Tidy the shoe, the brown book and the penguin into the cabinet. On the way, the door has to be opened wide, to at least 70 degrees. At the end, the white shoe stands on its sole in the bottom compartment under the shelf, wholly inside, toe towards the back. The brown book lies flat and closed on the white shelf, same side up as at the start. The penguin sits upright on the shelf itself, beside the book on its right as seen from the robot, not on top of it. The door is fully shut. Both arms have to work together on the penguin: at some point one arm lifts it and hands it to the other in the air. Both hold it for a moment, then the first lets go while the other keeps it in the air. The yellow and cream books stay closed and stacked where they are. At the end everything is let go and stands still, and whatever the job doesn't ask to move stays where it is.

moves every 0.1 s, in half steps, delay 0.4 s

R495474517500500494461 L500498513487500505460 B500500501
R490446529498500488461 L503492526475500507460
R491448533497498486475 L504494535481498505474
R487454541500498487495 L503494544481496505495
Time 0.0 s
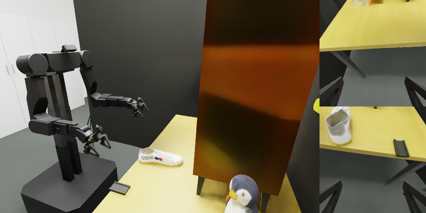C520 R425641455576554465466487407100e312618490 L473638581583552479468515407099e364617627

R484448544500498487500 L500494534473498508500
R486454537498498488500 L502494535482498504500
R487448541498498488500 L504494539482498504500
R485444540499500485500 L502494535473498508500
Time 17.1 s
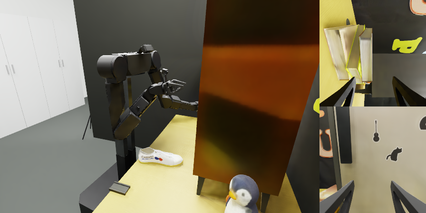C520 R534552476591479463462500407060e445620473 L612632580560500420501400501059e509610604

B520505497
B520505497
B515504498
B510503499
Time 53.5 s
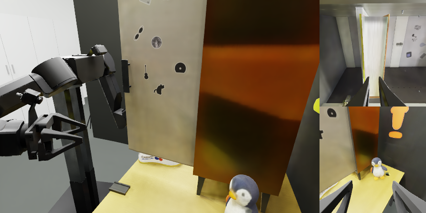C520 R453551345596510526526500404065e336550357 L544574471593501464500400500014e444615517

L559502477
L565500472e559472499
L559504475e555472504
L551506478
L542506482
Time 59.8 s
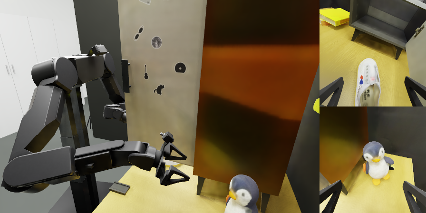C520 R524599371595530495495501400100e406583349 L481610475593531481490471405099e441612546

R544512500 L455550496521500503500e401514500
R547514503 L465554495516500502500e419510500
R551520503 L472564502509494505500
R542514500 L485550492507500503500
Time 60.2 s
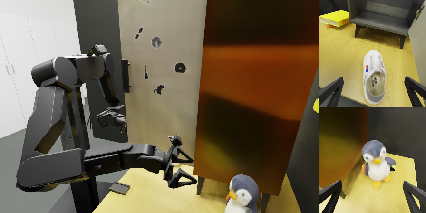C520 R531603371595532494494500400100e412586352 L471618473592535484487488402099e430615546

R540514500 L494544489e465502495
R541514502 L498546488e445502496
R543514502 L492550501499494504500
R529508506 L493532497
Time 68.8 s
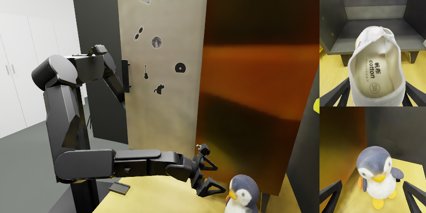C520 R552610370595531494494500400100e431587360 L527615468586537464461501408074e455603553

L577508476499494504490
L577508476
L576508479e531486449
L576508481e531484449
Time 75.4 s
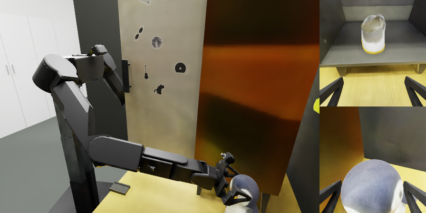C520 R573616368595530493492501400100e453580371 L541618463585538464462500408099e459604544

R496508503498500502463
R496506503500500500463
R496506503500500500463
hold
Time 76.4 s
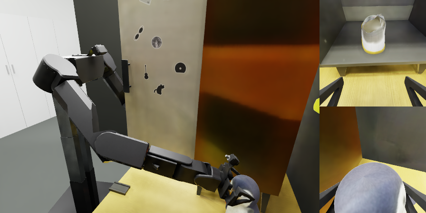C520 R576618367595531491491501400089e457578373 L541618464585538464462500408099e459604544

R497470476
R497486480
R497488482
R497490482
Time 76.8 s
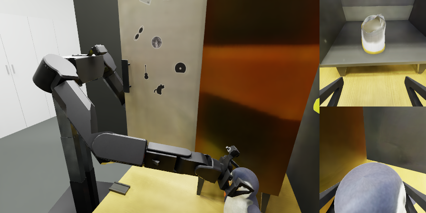C520 R576612370594533492492500400089e456578372 L541618464585538464462500408099e459604544

R498494488
R499496494
hold
hold
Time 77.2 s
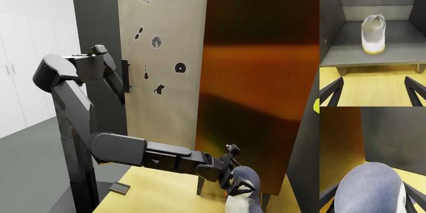C520 R576610369594532492491500400089e455578371 L541618464585538464462500408099e459604544

R470498502 L488498512498504498500
R440498507 L471496524497508496500
R435500510 L468502531498508498500
R435496514 L470504529496508499500
R436486521 L473494522495508497500
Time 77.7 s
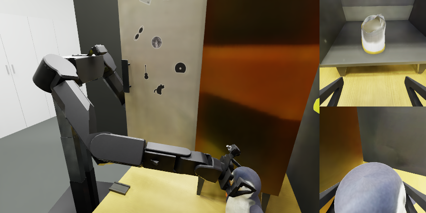C520 R575609368595531491490500400089e453578369 L541617464586537464461500408099e459604545

R433478524499498496490 L472494526496508499500
R454490515 L483496521496506501500
R452492519500498498490 L483496521496506499500
R442490517500502498490 L477492522496506499500
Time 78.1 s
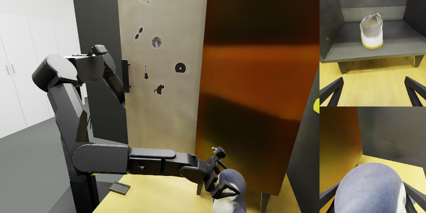C520 R562611368594533490489500401089e442584364 L535618468584534458456501410099e455604552

R425490515 L470498533498506500500
R449500514 L481498521496506501500
R454494515e455516498 L483496521496506499500
R443488512500502498490e447518500 L479492521495506497500
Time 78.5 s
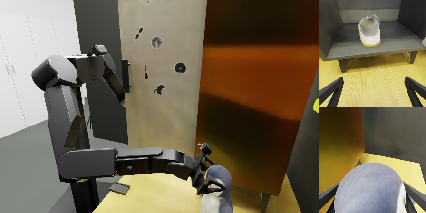C520 R552609370594532489488501401089e431588361 L530617471583532453451500413099e451603558

R425492515 L470498533498508498500
R450502515 L481500523
R453492513 L485496520498504500500e479492523
R443486512 L481490519494506499500
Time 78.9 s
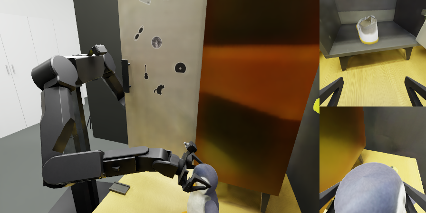C520 R542609372594532489488500401089e422590359 L526617474581530449447500415099e448601564

R424492517 L470496529494506499500
R448504516 L482500527
R454496517498494500490 L483498523498504498500
R444488516498494498490 L479490519495508497500
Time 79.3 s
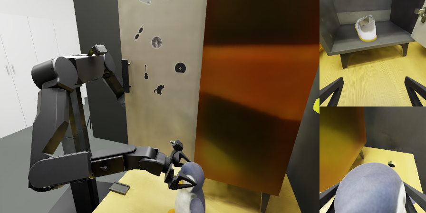C520 R531609374594532488487501401089e413593358 L522617479579529445443500418099e444599570

R424494517498494500490 L472498530498508500500
R448502516 L486500526
R454496519500492498490 L485494520496504499500
R444490518499490496490 L477490520493508497500
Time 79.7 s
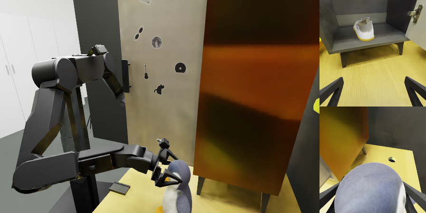C520 R518608377594532490489501401089e402592356 L516617483576525440438499421099e439597576

R424500519500488502490e428478490 L470500531498508498500
R450504517501492504490e453490499 L483502525
R456496517500492500490 L483496519498504500500
R445492522500488498490 L476490518496508499500
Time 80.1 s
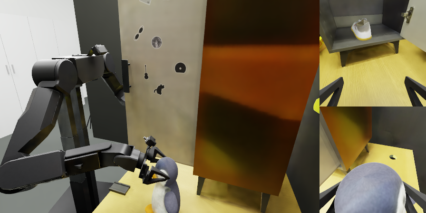C520 R507608380595530493493500400089e392590353 L512616486573523436434499424099e436593581

R423502525498486502490 L470496527498508498500
R450506519500490502490 L483500521
R455498521500490500490 L480498515496506501500
R446492520500488498490 L474492514494508499500
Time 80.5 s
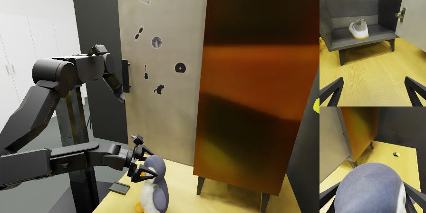C520 R496608383595531500500501400089e382586352 L507616490570521432431500428099e433589586

R425502529499482504490 L470500527500508498500
R450504519499488504490 L481500519
R454498517500490500490 L482496515498506498500
R445496522500488498490e463460495 L473492512495508497500
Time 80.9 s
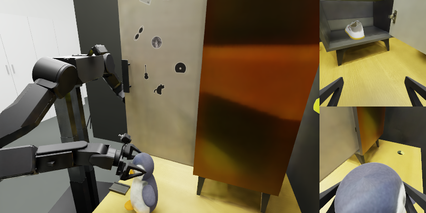C520 R485608387595530507507501400089e373579349 L501616493567518428427500432099e431585591

R423506527499484504490 L466500519500508498500e479478519
R452504517499490504490 L478500513
R456500517498488502490 L481496511498504498500
R447494522499486496490 L475492512497508494500
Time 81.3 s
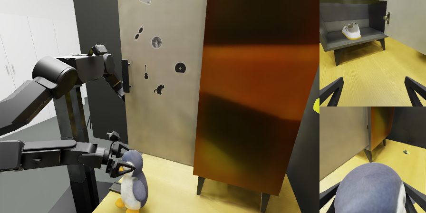C520 R474607392594530516516501401089e366571347 L496616496563516424423500436099e429581594

R423506529499484504490 L466498517501510496500
R450508519499490504490 L477500511500506500500
R455500521498488502490e480472501 L477498505500506498500
R445496526498486498490e476466502 L468496505497508496500
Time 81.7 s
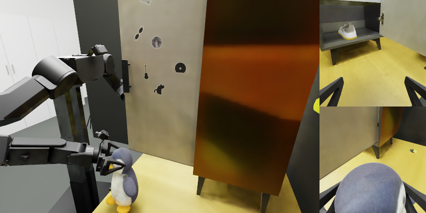C520 R463607396593529524525501403089e361562345 L490616498560514421420501440099e426578597

R426506531501486504490 L459500510499512496500
R453506523501490504490 L475502508500508498500
R462500528498490502490 L476502503500506500500
R453496539498486498490 L466502503498508498500
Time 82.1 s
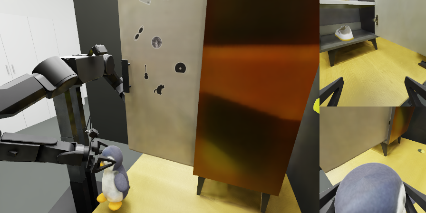C520 R452607400590530532533500406089e357555344 L485616500556512418417502444099e425574599

R435502552503484504490 L454504505500512498500
R455506535503490506490 L470504504502508500500
R461506540503492504490e476506516 L474500502500506500500
R457502555502488500490e467516523 L467498499498508498500
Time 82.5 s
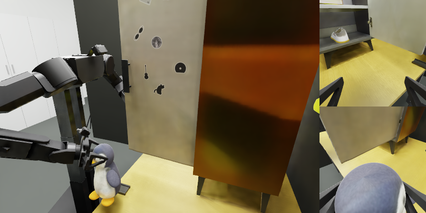C520 R443607406587530539541499409089e354549344 L480615501552509415414505449099e424571601

R447502566507490505490 L455502498500510498500
R464504544505496505490 L472502500500508500500
R471500549505494503490 L472500500498508500500
R469500561500492502490 L470500500497508496500
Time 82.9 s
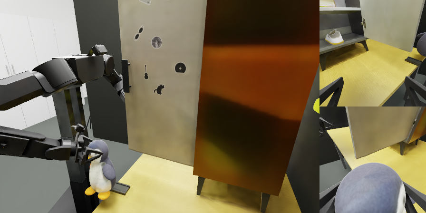C520 R435607413583531547550497414089e352548344 L474615501547508412412506454099e423569602

R465498576506492501490 L458504500500510498500
R483494551506496499490 L472504500500506502500
R495496549504496499490 L472500500500506500500
R497496565502492498490 L465498497499510496500
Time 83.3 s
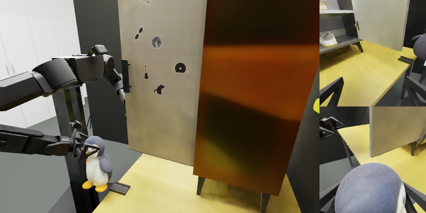C520 R427608423578533553557498418089e348551348 L468615501542506409409508459099e422568603

R495492579506492497490 L455502498500510498500
R506490580506492497490 L455502498500510498500
R518492578506494497490 L451502499500512498500
R524488567505496495490 L459500498498510498500
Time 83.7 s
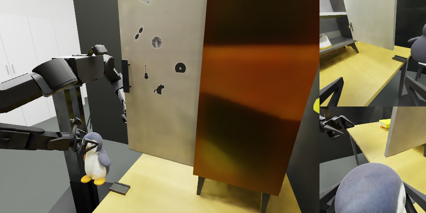C520 R422609434574534558562499422089e344557353 L461616501537505407407510464099e421567603

R528488567506496497490 L462502500498510498500e486498502
R531490570504494497490 L455502498499510496500
R534486566505496495490 L464502499500508498500
R532488566505496495490 L465498497498508498500
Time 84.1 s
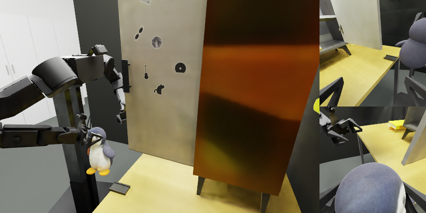C520 R423609448570534563567500426089e341570362 L452617500529503404405512472099e420566604

R530492566504494497490 L463496495497510496500
R532492564506496497490 L461500496498508498500
R522496541 L477500497
R515498536502498500490 L482500499498504500500
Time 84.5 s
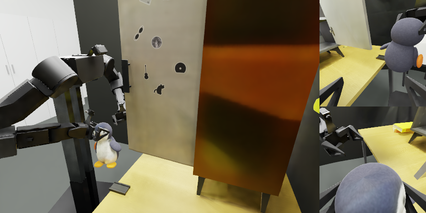C520 R427609460567534567571500429089e343583372 L444617500522503402403515479099e418566604

R513500536502496500490 L482498499498506500500
R520494540504498497490 L480500499
R515498532502498498490 L482500499500504500500
R513496531 L482500499
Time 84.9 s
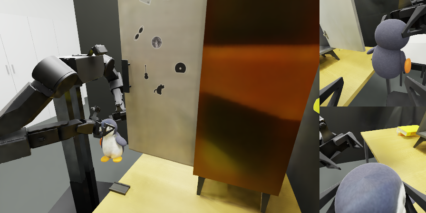C520 R431607469565532569573501431089e346593380 L438617499517501401403517483099e417566604

R512498527 L488498500500502498500
R512496527502498498490 L488498500500504498500
R510496527 L488498498
R512496527502498500490 L490498499
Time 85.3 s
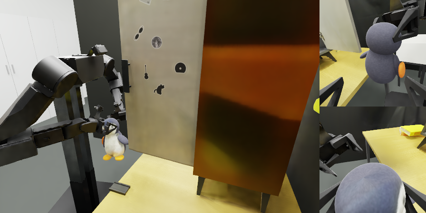C520 R433608473564533570574501432089e348597384 L435617499514501401402517486099e417566604

R509496521 L492498499
R508496515 L494498499
R506496513
R504496514
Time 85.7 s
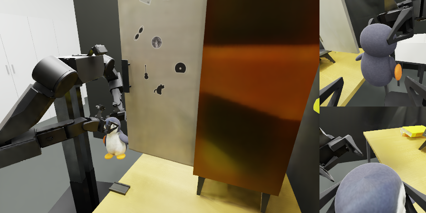C520 R434608476563533571575500433089e350599387 L433617499513501401402518488099e416566604

R504496514
R506496513
R505496507
R503498504
hold
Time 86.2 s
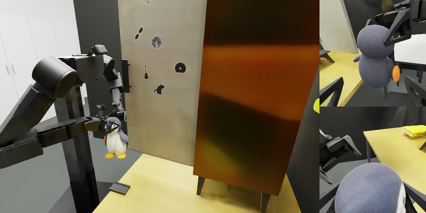C520 R435608477563533571575500434089e350601388 L432617499512501401402518488099e416566604

hold
hold
hold
hold
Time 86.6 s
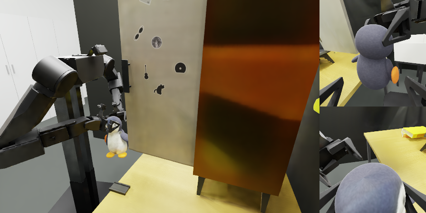C520 R436608479563532571575501434089e351601389 L432617499512501401402518488099e416566604

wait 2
L502504473
L506508447
L511500426
L517496423493500497500
L515494437
L516494445
L511494466
L509492468
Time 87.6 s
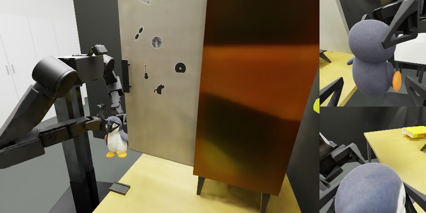C520 R436608479563532571575501434088e351602390 L432620491512503401402517488099e414572601

L509496468
L513492464
L510492474
L509494480
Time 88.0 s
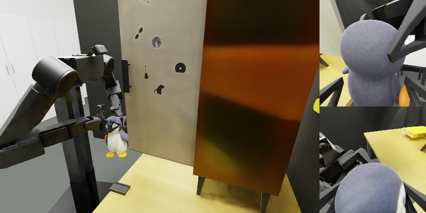C520 R436608479563532571575501434088e351602390 L433619482512501401402517488099e414581596

L507496481
L511494476
L509494476
L509494478
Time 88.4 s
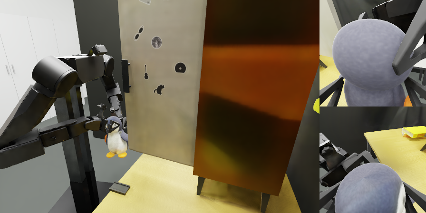C520 R436608479563532571575501434088e351602390 L434620477512502401402517488099e414585593

L509494478
L508496483
L506496489
L505498493
